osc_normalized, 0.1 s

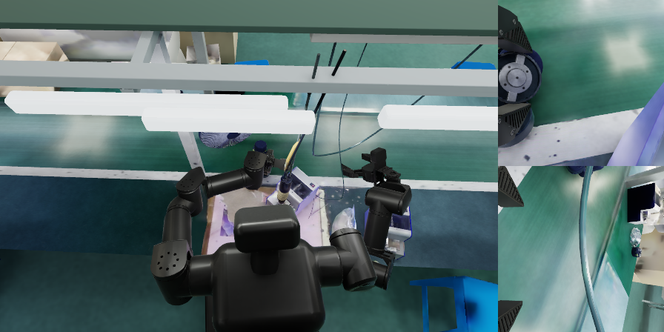R 488 -451 156, 77 29 -57, 37 -93 2, 108. L 576 -103 51, 54 -20 -82, -77 28 -57, 65. Camera -128 41 1204, 51 -3 -86, -8 -100 -1

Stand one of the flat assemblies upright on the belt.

[0.000, 0.000, 0.000, 0.000, 0.000, 0.000, -1.00, -0.003, 0.003, 0.064, 0.003, 0.003, -0.002, 0.07]
